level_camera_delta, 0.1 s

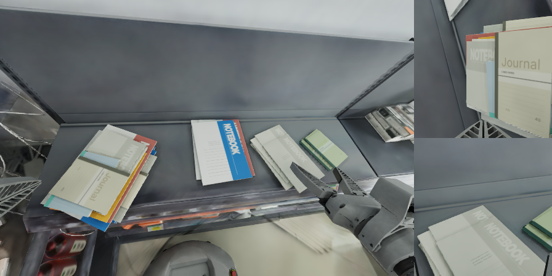R 360 392 169, 5 53 85, 100 0 -6, 119. L -273 321 82, 19 66 73, -21 75 -62, 0. Base. Camera 531, 11 84 53, 99 -13 0

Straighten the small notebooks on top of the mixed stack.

R500500500500500500500 L500500500500500500500 B510503500
